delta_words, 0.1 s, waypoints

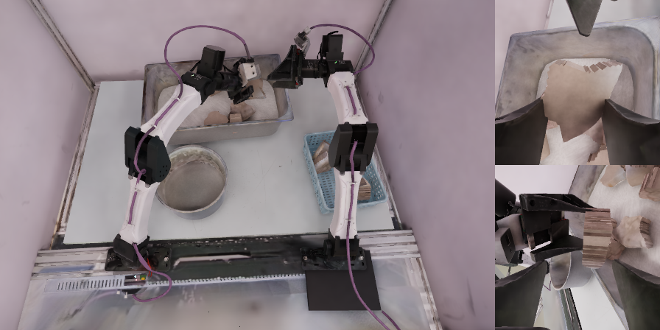R 90 705 679, -96 20 21, 28 84 46, 83. L 11 753 688, 81 45 38, 24 34 -91, 59. Camera 966, 1 89 46, 100 -1 0

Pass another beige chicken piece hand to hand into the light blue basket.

R right 1 down 3 tipnear 1 open 1 L left 2 up 18 away 2 tipaway 3 tipright 1 close 11
